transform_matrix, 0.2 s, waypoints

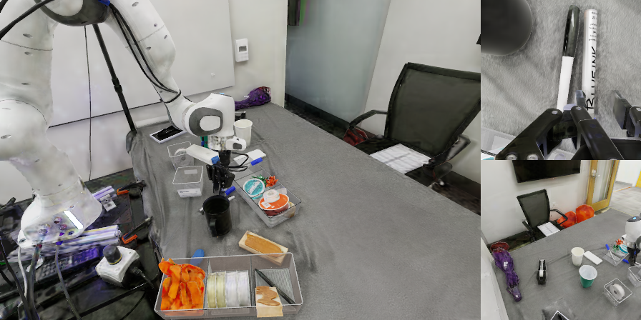R 449 -82 29, -23 -18 -96, -28 95 -11, 30. Camera 260 -731 621, 33 75 -57, 89 -44 -7
matrix: -0.933 -0.276 -0.232 0.449 -0.238 0.955 -0.180 -0.082 0.271 -0.113 -0.956 0.029; gripper: 0.030

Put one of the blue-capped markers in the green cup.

matrix: -0.938 -0.271 -0.215 0.459 -0.234 0.955 -0.182 -0.084 0.254 -0.121 -0.960 0.019
